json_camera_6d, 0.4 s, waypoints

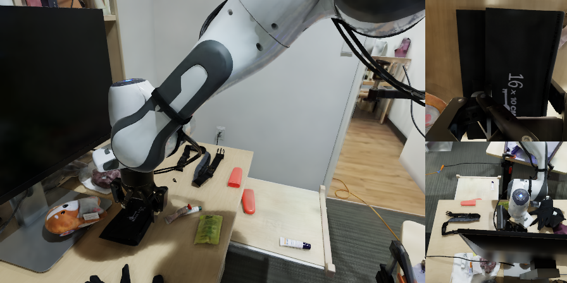R -181 190 661, -4 89 45, 97 14 -20, 65. Camera 526, 5 -89 -46
{"arm": {"position": [-0.181, 0.190, 0.661], "rotation": [0.245, -0.425, 0.872, 0.969, 0.141, -0.204], "gripper": 0.065}}

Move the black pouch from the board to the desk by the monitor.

{"arm": {"position": [-0.194, 0.211, 0.688], "rotation": [0.269, -0.434, 0.860, 0.962, 0.164, -0.219], "gripper": 0.024}}
